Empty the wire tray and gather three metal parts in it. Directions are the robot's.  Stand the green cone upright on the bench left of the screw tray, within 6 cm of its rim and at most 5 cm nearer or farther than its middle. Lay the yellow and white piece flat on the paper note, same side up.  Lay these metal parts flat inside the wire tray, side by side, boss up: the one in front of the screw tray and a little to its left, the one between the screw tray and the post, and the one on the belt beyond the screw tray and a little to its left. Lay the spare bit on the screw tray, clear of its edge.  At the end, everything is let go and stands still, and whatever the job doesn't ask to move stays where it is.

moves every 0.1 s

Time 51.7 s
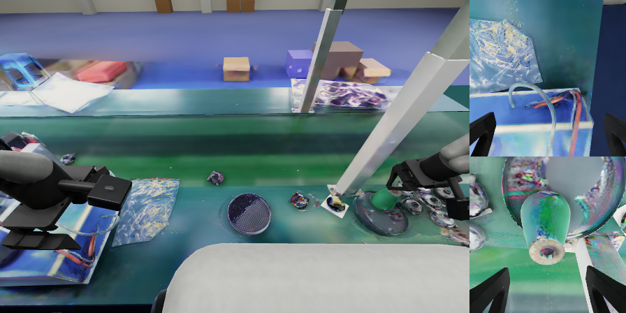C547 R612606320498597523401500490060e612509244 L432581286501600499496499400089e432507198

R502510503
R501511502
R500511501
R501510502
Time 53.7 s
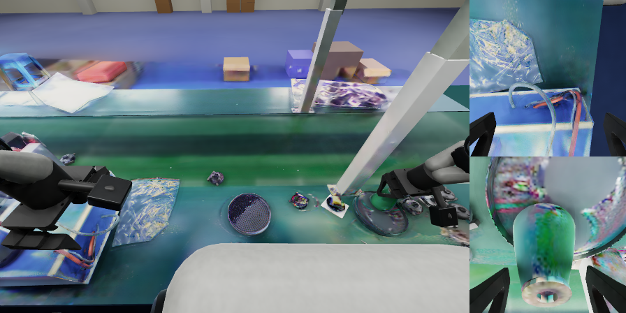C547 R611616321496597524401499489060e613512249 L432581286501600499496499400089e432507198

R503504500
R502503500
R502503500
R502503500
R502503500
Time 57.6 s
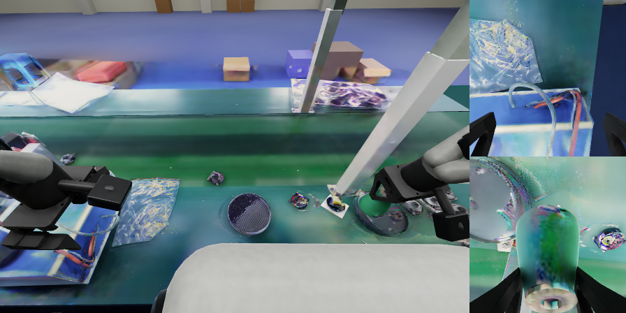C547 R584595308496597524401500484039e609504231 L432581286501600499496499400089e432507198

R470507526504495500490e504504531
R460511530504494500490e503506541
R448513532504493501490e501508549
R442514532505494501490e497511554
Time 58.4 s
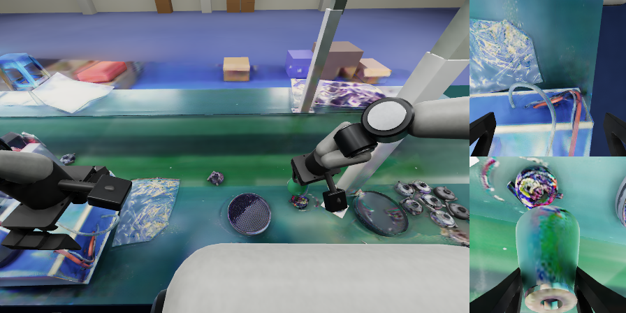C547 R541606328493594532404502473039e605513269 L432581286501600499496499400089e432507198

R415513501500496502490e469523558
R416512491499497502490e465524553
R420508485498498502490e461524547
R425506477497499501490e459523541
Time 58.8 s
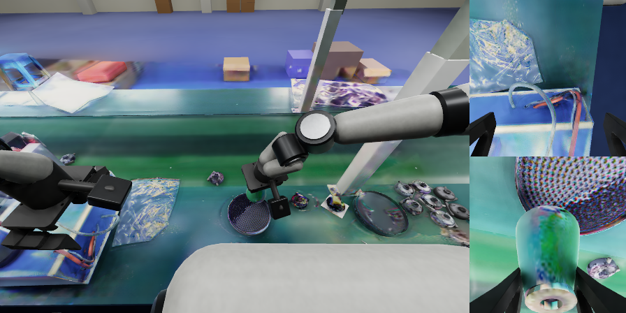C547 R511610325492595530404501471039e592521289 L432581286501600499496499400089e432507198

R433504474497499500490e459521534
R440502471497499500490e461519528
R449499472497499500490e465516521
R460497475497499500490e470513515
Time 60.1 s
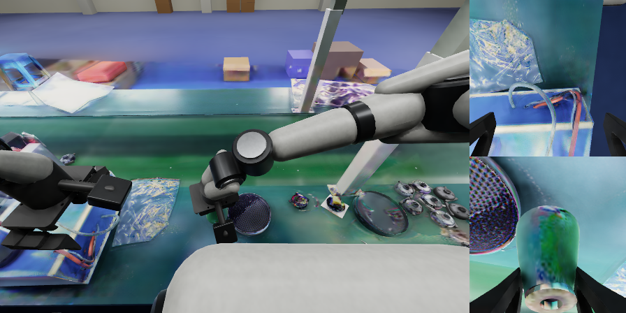C547 R485611311493597524405501470039e573530302 L432581286501600499496499400089e432507198

R498499499
hold
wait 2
R497503500
R494506500
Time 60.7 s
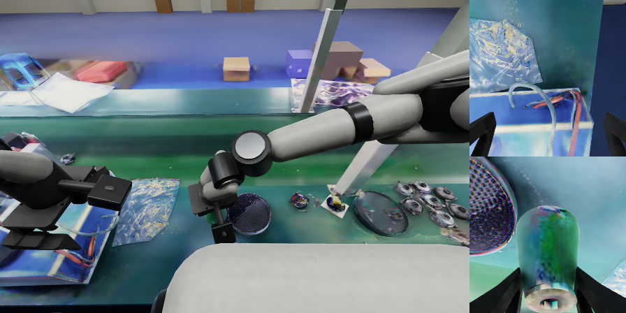C547 R483611311493597524405500470039e573530302 L432581286501600499496499400089e432507198

R494508501
R495507501
R497505501
R499506501
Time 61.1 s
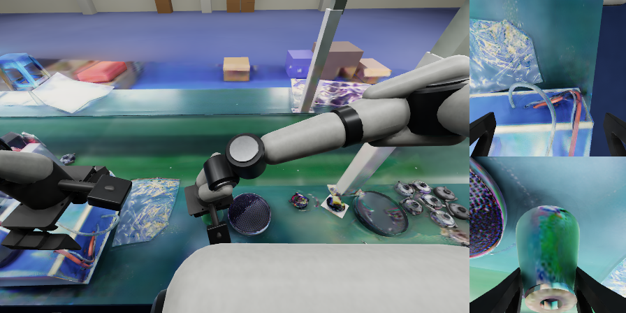C547 R481613311492597524404500471039e571532303 L432581286501600499496499400089e432507198

R501507501
R501508501
R500507501
R500506502
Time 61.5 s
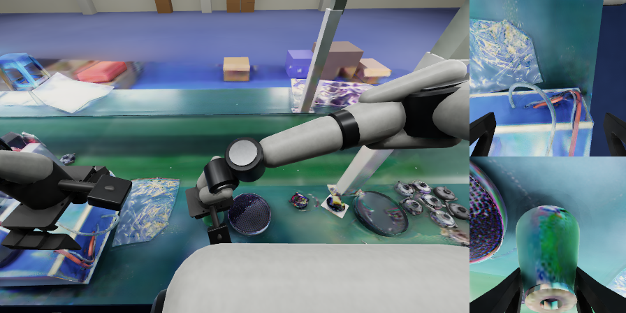C547 R482616311494597524404501471039e570533303 L432581286501600499496499400089e432507198

R500506501
R499506500
R499504500
R499504501
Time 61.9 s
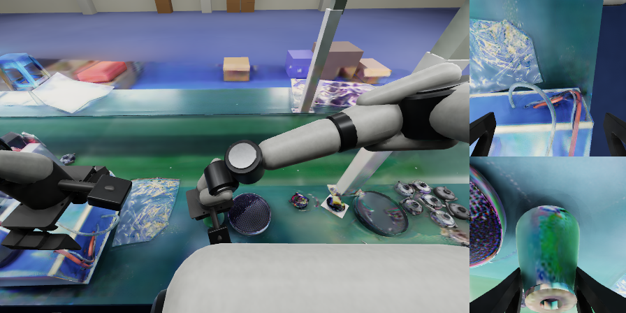C547 R482617311494597524404501471039e570534303 L432581286501600499496499400089e432507198

R500506501
R500507501
R499506501
R499506501
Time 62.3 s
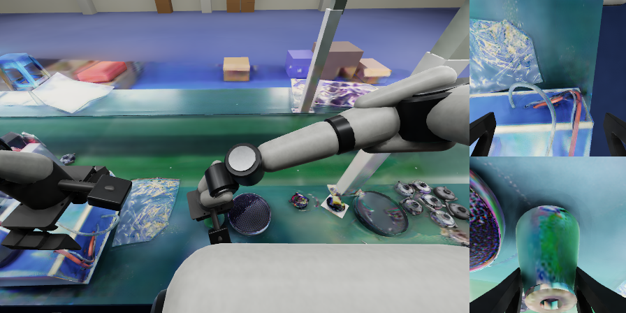C547 R482619311494597524404501471039e569535304 L432581286501600499496499400089e432507198

R499506500
R500504500
hold
hold
hold
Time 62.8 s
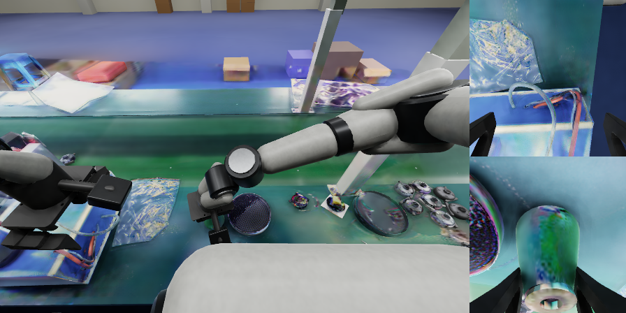C547 R482620311494597524404501471039e569536304 L432581286501600499496499400089e432507198

hold
hold
hold
hold
R500501501499500500518
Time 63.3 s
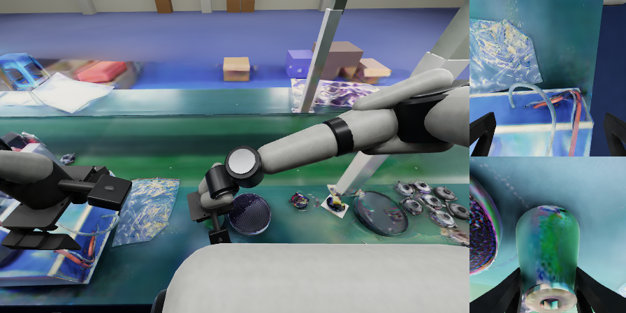C547 R482620311493597524404500471039e569536304 L432581286501600499496499400089e432507198

R500500501499500500518
R501500500500500500517
R500500497
hold
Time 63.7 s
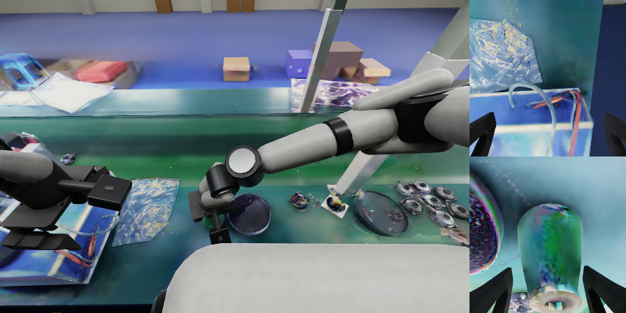C547 R482621312493597524404501471055e569536304 L432581286501600499496499400089e432507198

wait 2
R500487498
R501475497499501500500
R510468488499502499500
R521467484500503498500
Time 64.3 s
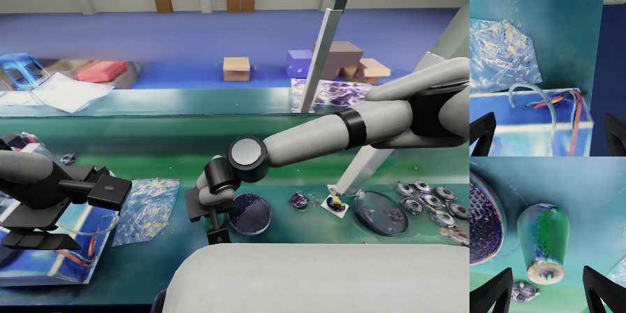C547 R483611306492597522404499471055e572532303 L432581286501600499496499400089e432507198

R517481488500503498500
R509494502501503499500
R504500507501503499500
R503500505
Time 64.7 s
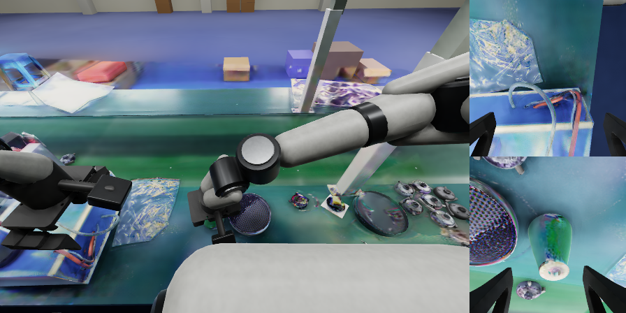C547 R485608303493597521404499472055e575529301 L432581286501600499496499400089e432507198

R502500504
R502500504
R502500504
R502500502
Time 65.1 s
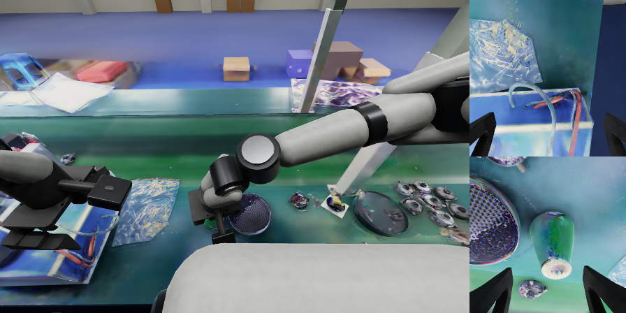C547 R486608304493597522404500473056e575529301 L432581286501600499496499400089e432507198

hold
hold
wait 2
R511510490500501499500e506503497
R534527464498504498500e520509491
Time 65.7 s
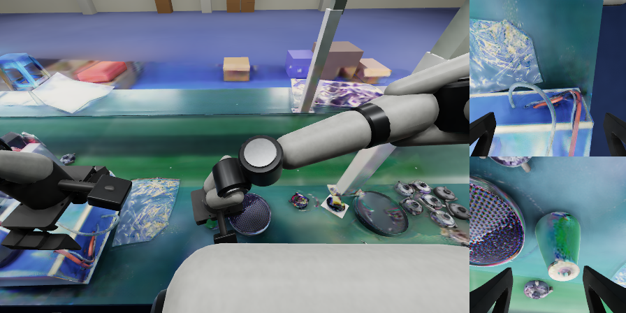C547 R489611302496597523403501476056e577529300 L432581286501600499496499400089e432507198

R550535436495507499500e531513484
R539522440494506501500e527512485
R513505474497503502500e513506493
R498498498
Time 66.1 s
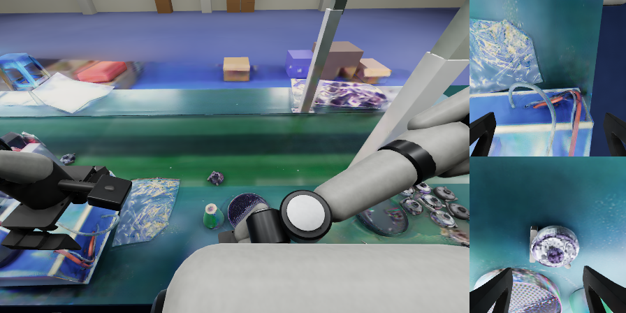C547 R502619284498599517402501482056e585533296 L432581286501600499496499400089e432507198

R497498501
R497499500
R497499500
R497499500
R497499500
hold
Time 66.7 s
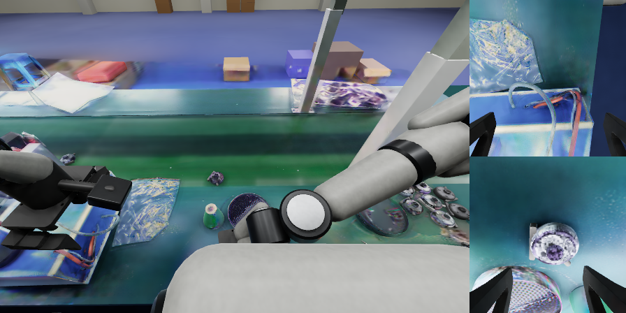C547 R502619284498598517402501482056e585533296 L432581286501600499496499400089e432507198

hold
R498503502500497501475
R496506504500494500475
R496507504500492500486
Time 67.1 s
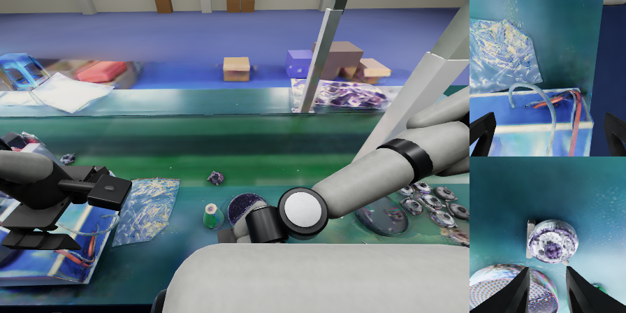C547 R501620286497598518402501478029e585533296 L432581286501600499496499400089e432507198

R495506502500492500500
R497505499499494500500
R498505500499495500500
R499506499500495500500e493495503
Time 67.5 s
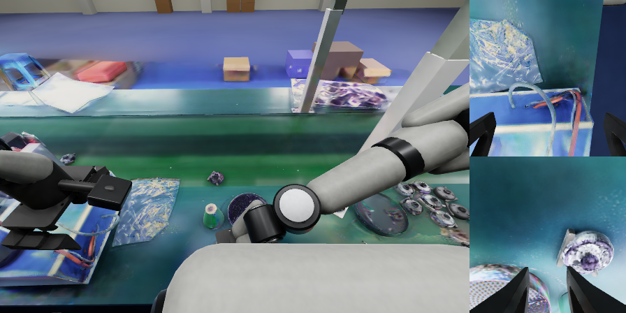C547 R500622287495598517404500471029e583533297 L432581286501600499496499400089e432507198

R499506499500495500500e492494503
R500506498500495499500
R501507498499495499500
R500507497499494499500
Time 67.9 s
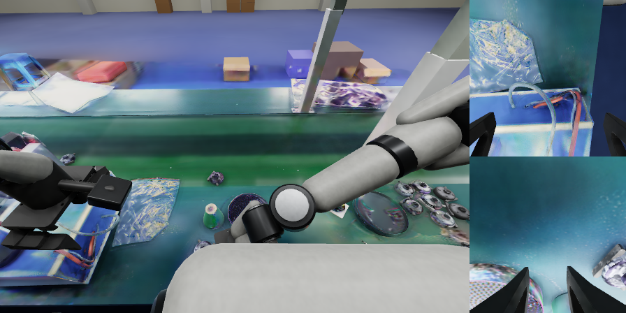C547 R499624287493598517406499466029e581532297 L432581286501600499496499400089e432507198

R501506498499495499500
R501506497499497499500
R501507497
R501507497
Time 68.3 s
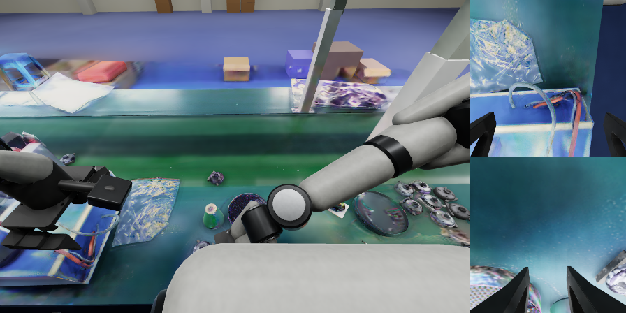C547 R499625288494598517407500464029e581532298 L432581286501600499496499400089e432507198

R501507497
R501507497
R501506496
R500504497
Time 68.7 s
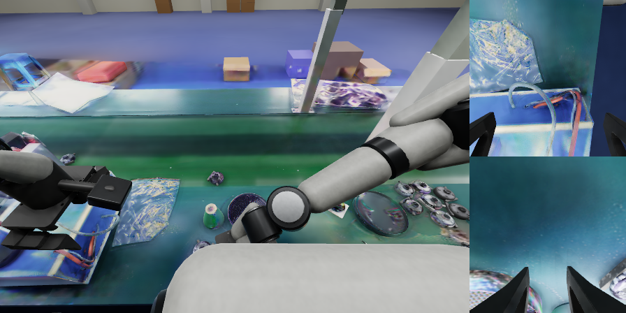C547 R500627288494598517407501463029e580533298 L432581286501600499496499400089e432507198

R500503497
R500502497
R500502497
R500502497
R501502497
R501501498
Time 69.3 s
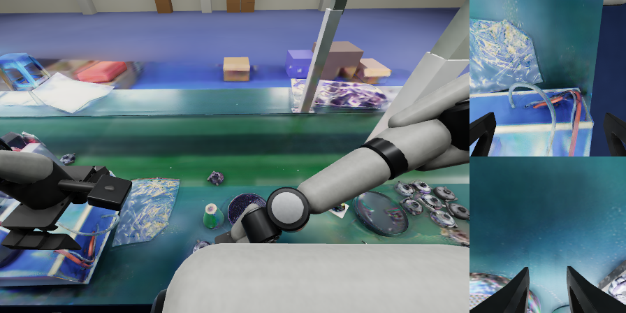C547 R500627287494598517407501463029e580533298 L432581286501600499496499400089e432507198

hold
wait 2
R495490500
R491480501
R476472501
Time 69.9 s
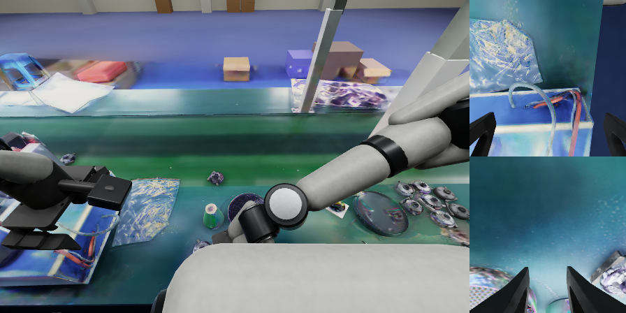C547 R497624287494599516407500464029e579533299 L432581286501600499496499400089e432507198

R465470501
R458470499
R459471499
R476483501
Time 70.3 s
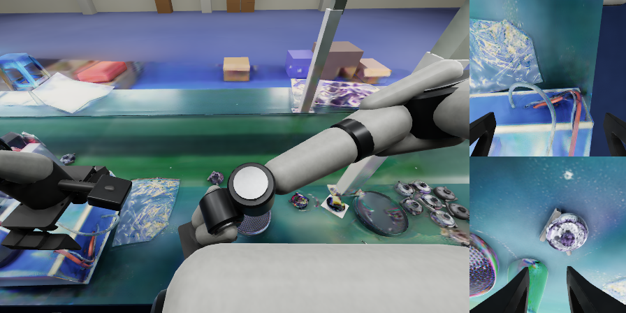C547 R481612287492598516408499462029e569533303 L432581286501600499496499400089e432507198

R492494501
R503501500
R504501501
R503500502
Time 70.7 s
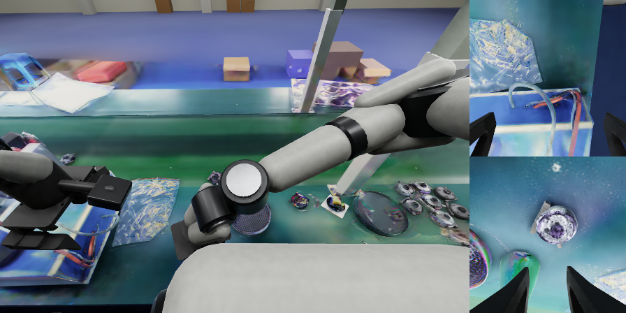C547 R480611287492598516408499462029e568533304 L432581286501600499496499400089e432507198

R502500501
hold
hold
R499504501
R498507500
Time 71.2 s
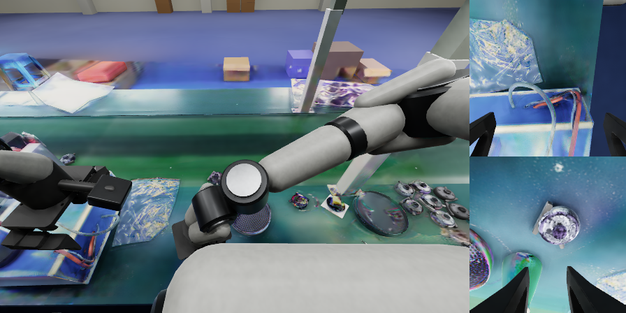C547 R481612288494598517407501463029e567533304 L432581286501600499496499400089e432507198

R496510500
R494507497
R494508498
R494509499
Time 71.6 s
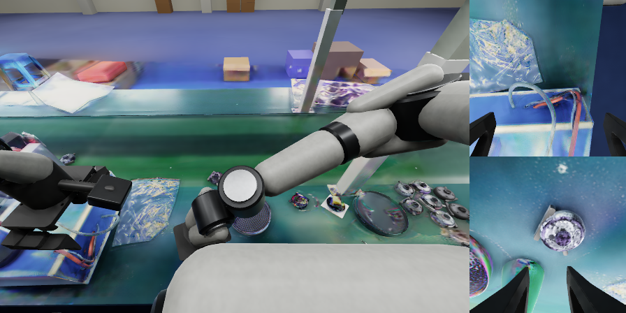C547 R480616288495598517407502463029e566535304 L432581286501600499496499400089e432507198

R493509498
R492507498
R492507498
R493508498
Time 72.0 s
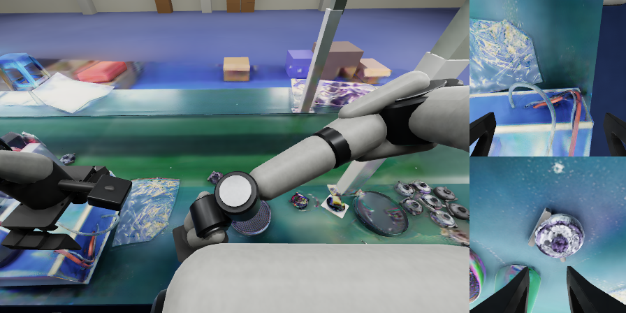C547 R479618288495598517407502463029e564537305 L432581286501600499496499400089e432507198

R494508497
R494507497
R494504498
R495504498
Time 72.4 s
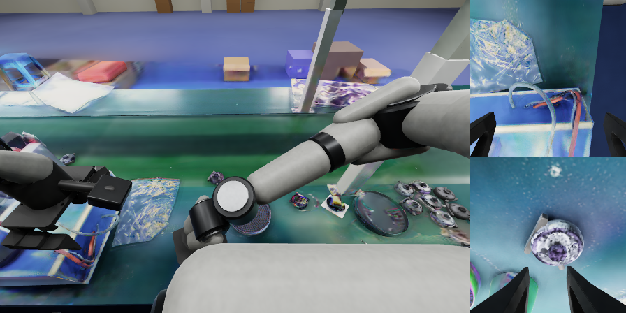C547 R478621288495598517407502463029e563539305 L432581286501600499496499400089e432507198

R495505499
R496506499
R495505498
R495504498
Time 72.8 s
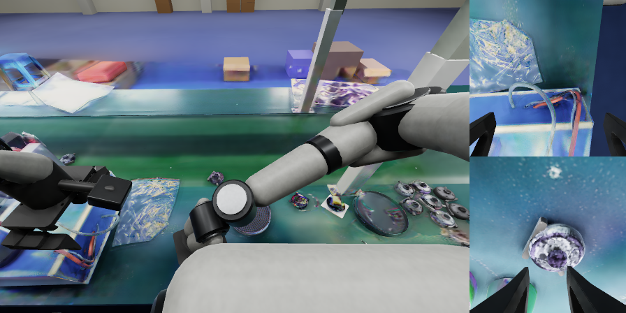C547 R478624288495598517407502463029e562540305 L432581286501600499496499400089e432507198

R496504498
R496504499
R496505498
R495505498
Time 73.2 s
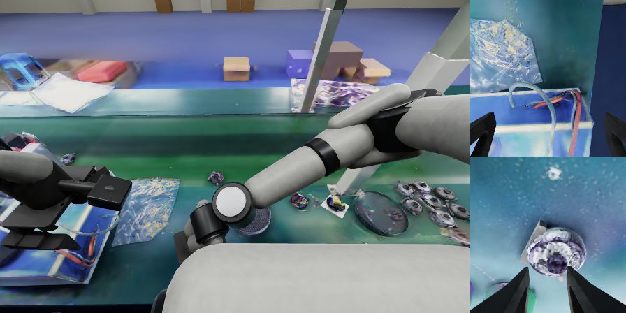C547 R478626288495598517407502463029e561541305 L432581286501600499496499400089e432507198

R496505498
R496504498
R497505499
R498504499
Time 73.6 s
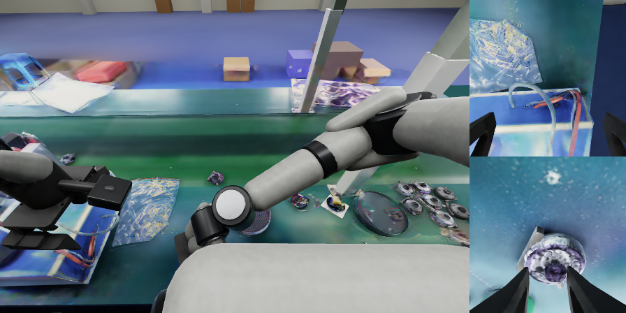C547 R478627288495598517407502463029e561542305 L432581286501600499496499400089e432507198

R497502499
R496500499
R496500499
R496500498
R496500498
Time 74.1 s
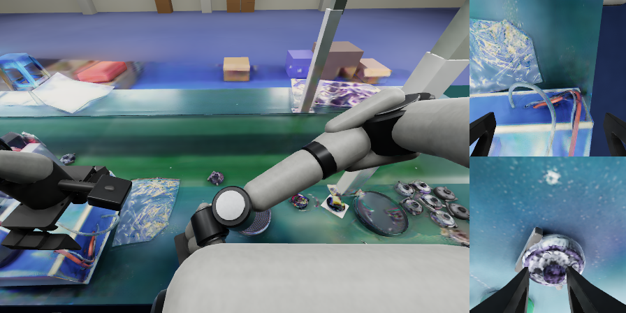C547 R478628288495598517407501463029e561542305 L432581286501600499496499400089e432507198

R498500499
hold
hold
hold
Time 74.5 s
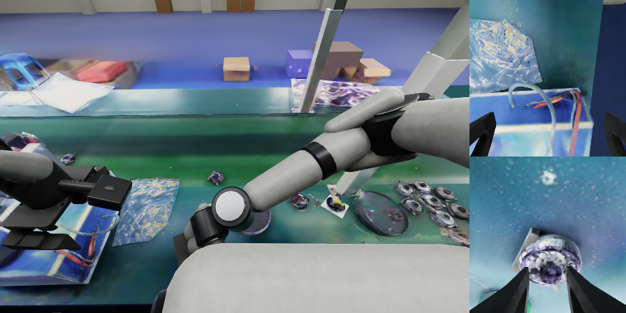C547 R477628288494598517407501463029e561542305 L432581286501600499496499400089e432507198

R500500500500500500470
R500500500500500500470
R500500500500500500483
R500500500500500500483
R500500500500500500483
R501490500
